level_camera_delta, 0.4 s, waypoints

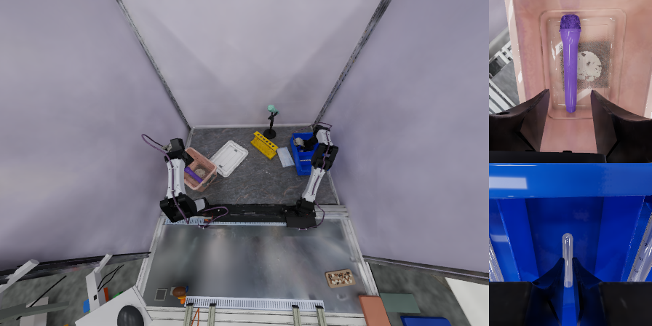R 443 930 626, -35 93 10, -2 -11 99, 10. L -404 756 417, -44 82 36, 64 1 77, 50. Camera 955, -3 87 49, 100 4 0

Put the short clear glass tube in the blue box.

R501497501501500500515 L500500500500500500499
